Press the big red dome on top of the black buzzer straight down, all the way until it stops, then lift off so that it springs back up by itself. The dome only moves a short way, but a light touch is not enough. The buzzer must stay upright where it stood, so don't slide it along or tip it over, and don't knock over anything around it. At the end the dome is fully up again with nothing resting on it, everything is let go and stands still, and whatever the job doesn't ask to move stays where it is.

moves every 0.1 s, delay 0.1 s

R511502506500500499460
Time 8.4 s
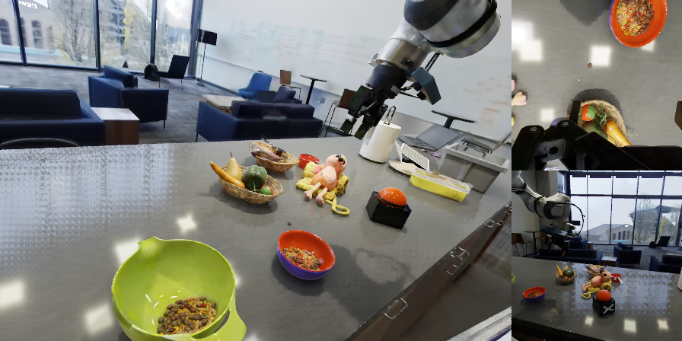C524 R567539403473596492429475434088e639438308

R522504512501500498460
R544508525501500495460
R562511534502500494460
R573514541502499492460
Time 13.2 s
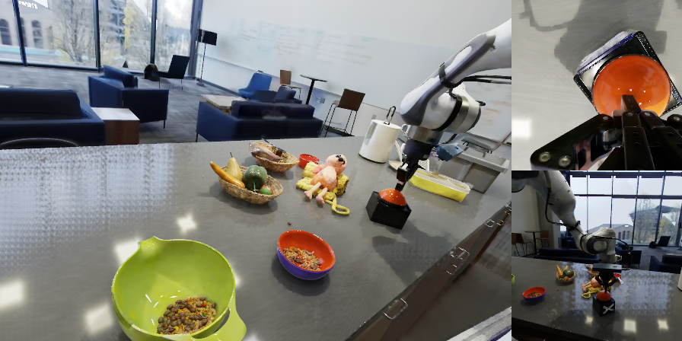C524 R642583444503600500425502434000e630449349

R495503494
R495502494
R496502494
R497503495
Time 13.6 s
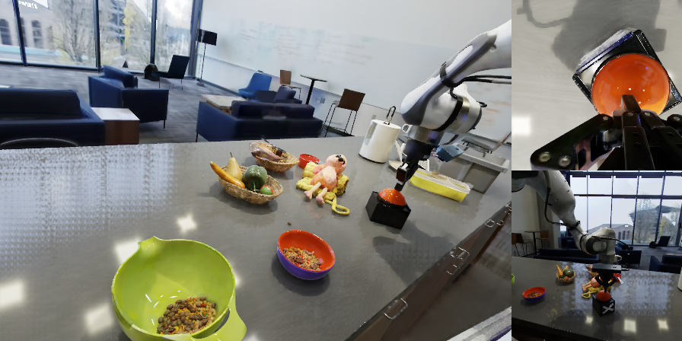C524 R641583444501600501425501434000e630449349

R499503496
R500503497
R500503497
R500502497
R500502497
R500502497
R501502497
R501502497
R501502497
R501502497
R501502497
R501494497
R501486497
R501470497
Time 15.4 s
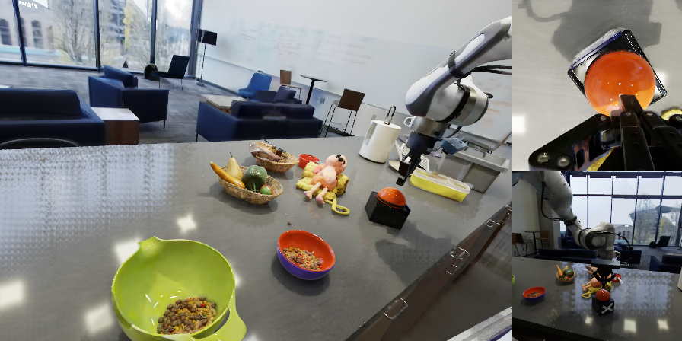C524 R639575442499600500426499433008e632446344

R507447502500502498540
R508464502499502497540
R509477503499503497540
R509484504499503496540
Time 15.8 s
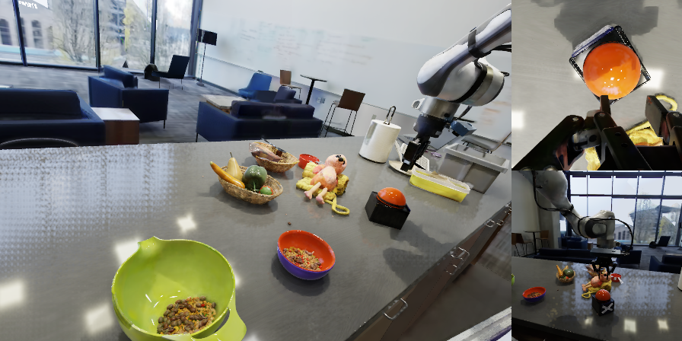C524 R638563442497600500427498432045e634443336

R510487505499503496538
R509487505499503496529
R509487505499503497520
R507488505500502497511
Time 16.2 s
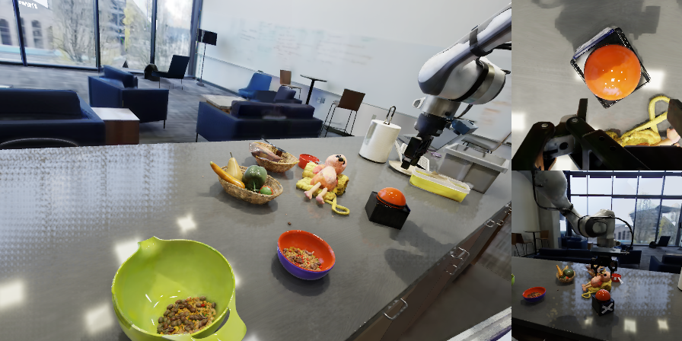C524 R639562442499600500426499433082e635443336

R505491504
R502495502
hold
hold
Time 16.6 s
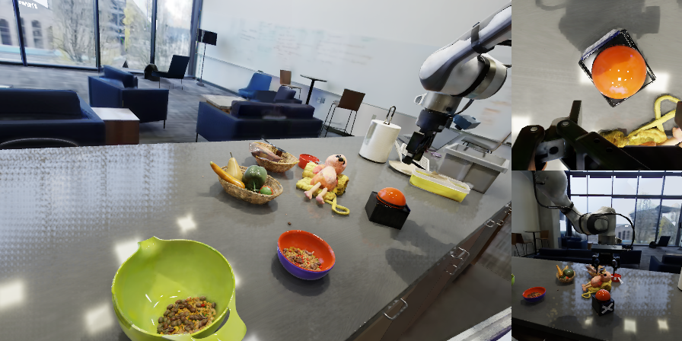C524 R641560443501600500425501434088e635443336

hold
hold
hold
hold
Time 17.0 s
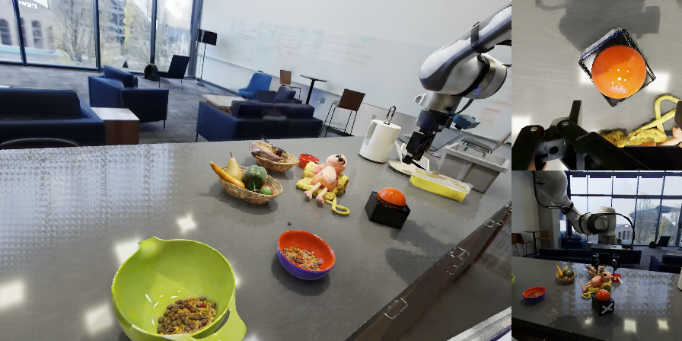C524 R641560443501600500425501434088e635443336

hold
hold
hold
hold
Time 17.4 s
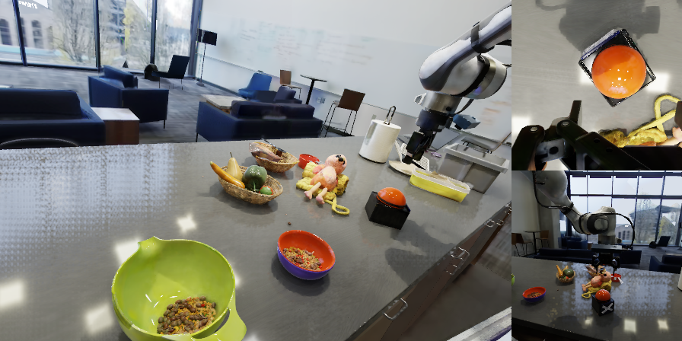C524 R641560443501600500425501434088e635443336

hold
hold
hold
hold
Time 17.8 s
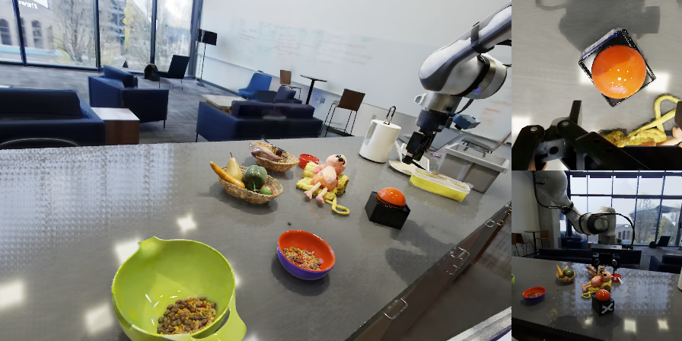C524 R641560443501600500425501434088e635443336

done
